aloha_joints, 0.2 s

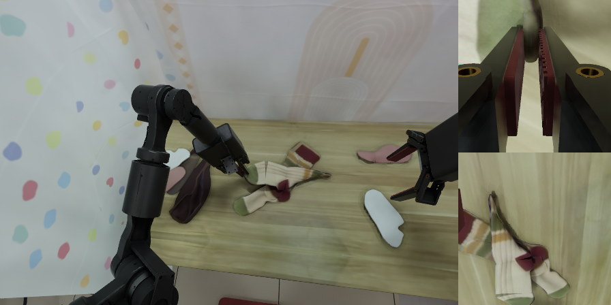R joints -49 67 108 -97 50 133 126, 491 -249 206, 0 23 -97, -100 4 0, 84. L joints 14 115 -134 -61 -157 -109 -38, 542 98 66, 5 -25 -97, -39 88 -25, 8. Camera 246 18 807, 42 15 -89, 12 -99 -11
[0.249, 2.015, -2.338, -1.059, -2.740, -1.894, -0.671, 0.10, -0.856, 1.172, 1.878, -1.697, 0.875, 2.324, 2.201, 0.98]

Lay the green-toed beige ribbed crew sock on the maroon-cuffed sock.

[0.283, 2.016, -2.307, -1.061, -2.730, -1.895, -0.673, 0.00, -0.856, 1.172, 1.878, -1.697, 0.874, 2.324, 2.200, 1.00]
